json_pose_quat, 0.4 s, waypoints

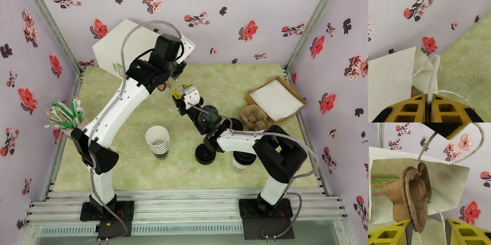R 388 18 276, 85 50 15, 48 -87 13, 30. L 452 34 373, 84 -20 -51, -47 -74 -48, 3. Camera -168 8 965, 51 0 -86, -2 -100 0
{"right": {"position": [0.388, 0.018, 0.276], "rotation": [0.147, -0.616, -0.212, -0.745], "gripper": 0.030}, "left": {"position": [0.452, 0.034, 0.373], "rotation": [0.088, -0.795, 0.347, -0.489], "gripper": 0.003}}

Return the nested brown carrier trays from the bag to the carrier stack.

{"right": {"position": [0.384, 0.031, 0.255], "rotation": [0.052, -0.596, -0.255, -0.760]}, "left": {"rotation": [0.092, -0.795, 0.345, -0.491], "gripper": 0.000}}
